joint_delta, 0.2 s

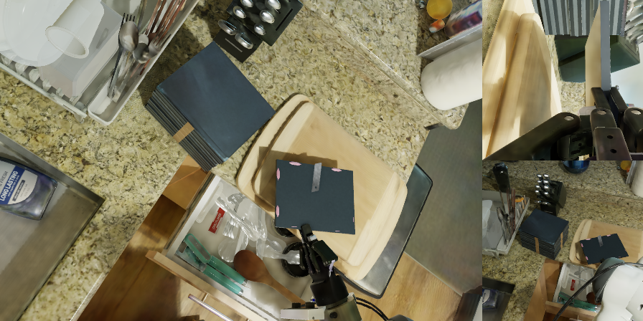R joints -45 20 -11 -141 102 98 -68, 469 -262 105, 93 35 -13, 13 0 99, 7. Camera 425 240 1000, 19 -35 -92, 3 -93 36

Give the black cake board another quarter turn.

R474592484649349410550493
